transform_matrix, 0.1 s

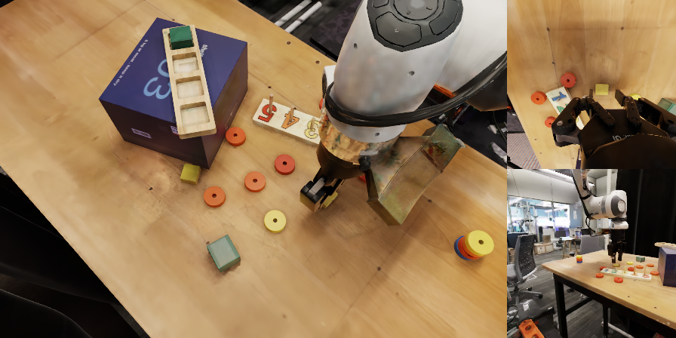R 589 112 34, 0 0 -100, 100 9 0, 51. Camera 830 208 556, -30 -35 -89, -75 66 0
matrix: -0.087 0.996 -0.003 0.589 0.996 0.087 0.004 0.112 0.004 -0.002 -1.000 0.034; gripper: 0.051

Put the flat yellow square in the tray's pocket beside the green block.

matrix: -0.087 0.996 -0.003 0.587 0.996 0.087 0.002 0.111 0.003 -0.002 -1.000 0.024
